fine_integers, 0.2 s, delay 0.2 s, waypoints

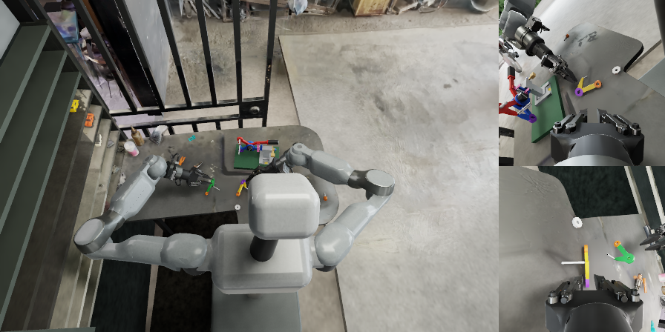R 422 31 45, -12 75 -65, 25 66 71, 23. L 401 213 103, 7 -76 -64, -74 39 -54, 20. Camera -184 39 1283, 49 -1 -87, -2 -100 0
42195,3094,4487,-2610,-26655,-11860,2344,40148,21293,10253,11006,-23708,11467,2014

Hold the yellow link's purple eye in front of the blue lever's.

41645,5307,2487,-2780,-26589,-11726,2284,40152,21296,10257,10946,-23592,11594,1981
